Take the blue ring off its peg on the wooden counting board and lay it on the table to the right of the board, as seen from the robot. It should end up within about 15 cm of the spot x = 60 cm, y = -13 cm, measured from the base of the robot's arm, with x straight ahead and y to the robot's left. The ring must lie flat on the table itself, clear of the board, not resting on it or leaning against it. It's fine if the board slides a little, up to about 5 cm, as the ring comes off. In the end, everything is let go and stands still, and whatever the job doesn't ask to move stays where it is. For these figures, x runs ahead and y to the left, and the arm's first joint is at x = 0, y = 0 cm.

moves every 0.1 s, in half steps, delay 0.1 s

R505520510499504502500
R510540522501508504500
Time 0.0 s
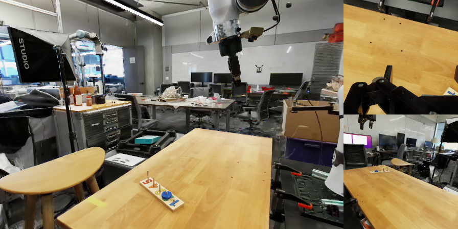C512 R561512417526597503474510404084e659436385

R513566533502514507500
R517582542502520509500
R520588545502522509500
R520566533502518509500
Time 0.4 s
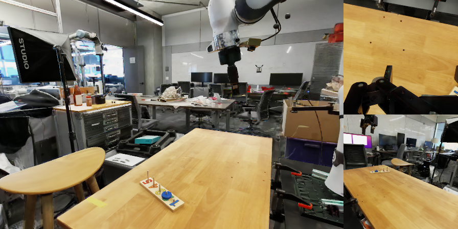C512 R563525423523597501467509406084e659436385

R514566529502518509500
R509570526503518511500
R508580529503520511500
R508564523502518509500
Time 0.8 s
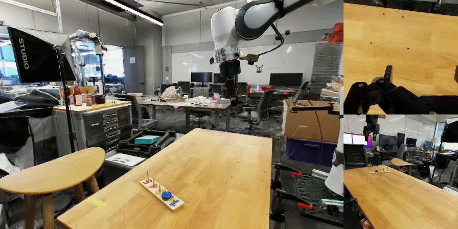C512 R564534426520598501461509408084e659436386

R504568522502518509500
R498574522502520509500
R493586523501522511500
R495570517500518508500
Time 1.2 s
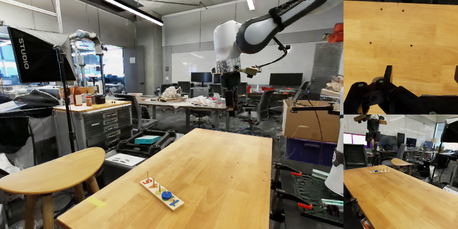C512 R564546430516599501453508412084e656436387

R490574514500518508500
R482576511500520508500
R476586512499522510500
R481570509498518508500
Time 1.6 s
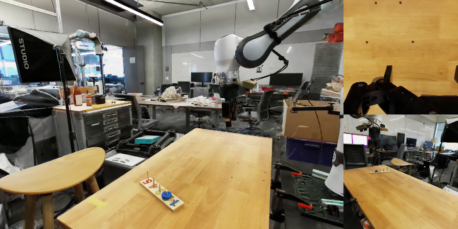C512 R562556432512599501447507416084e652436390

R476572505498520508500
R466572503500520508500
R458580500500522508500
R467564499500518506500
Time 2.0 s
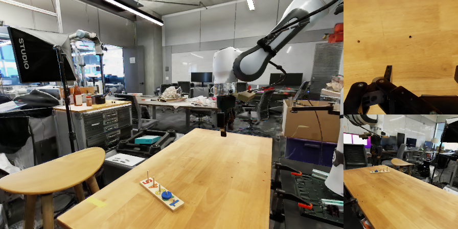C512 R558567433509600500440505420084e645437394

R459564490498518506500
R448562485500520508500
R439562482500520508500
R444552484500518506500
